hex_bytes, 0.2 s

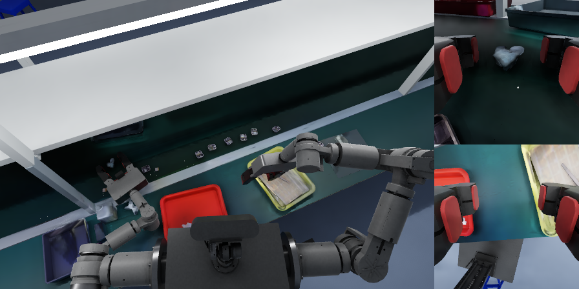R 164 1100 509, -21 96 16, 96 17 22, 106. L -616 1267 689, -63 27 72, 76 5 65, 106. Camera 1293, -2 85 53, 100 2 0

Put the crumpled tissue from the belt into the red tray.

80080080080080080000080E7F88137FB7FB805082
